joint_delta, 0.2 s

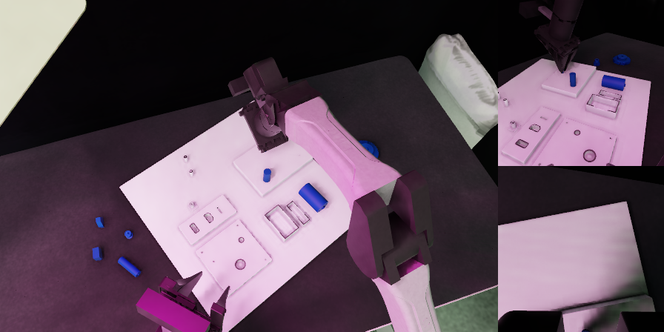R joints 9 141 128 -51 0 0, 538 -163 38, 43 7 -90, 16 -99 0, 9. L joints -34 68 20 33 11 3, 275 29 108, 69 -68 -25, -71 -71 -1, 50. Camera 144 8 757, 45 -15 -88, -31 -95 0

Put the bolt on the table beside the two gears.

R500504530475500500491 L500500501499500500499
